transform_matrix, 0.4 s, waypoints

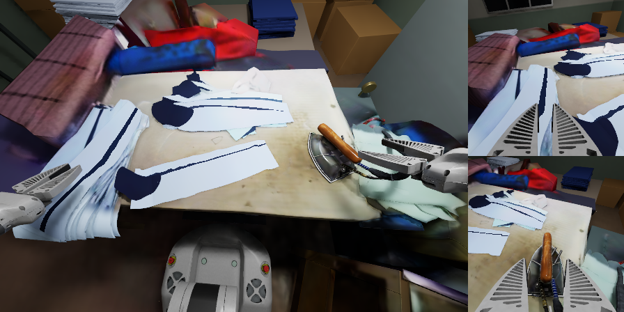R 519 -468 172, 65 35 -67, 47 -88 0, 73. L 427 383 155, 84 1 -54, -5 -99 -10, 26. Camera 290 -116 561, 44 7 -90, 6 -100 -4
right matrix: 0.594 0.472 0.652 0.519 0.318 -0.882 0.349 -0.468 0.739 0.000 -0.674 0.172; gripper: 0.073
left matrix: 0.541 -0.051 0.839 0.427 -0.109 -0.994 0.009 0.383 0.834 -0.096 -0.544 0.155; gripper: 0.026

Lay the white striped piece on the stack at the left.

right matrix: 0.598 0.469 0.650 0.519 0.312 -0.883 0.351 -0.468 0.738 -0.007 -0.674 0.173; gripper: 0.074
left matrix: 0.583 -0.018 0.812 0.425 -0.174 -0.979 0.104 0.336 0.794 -0.202 -0.574 0.094; gripper: 0.046
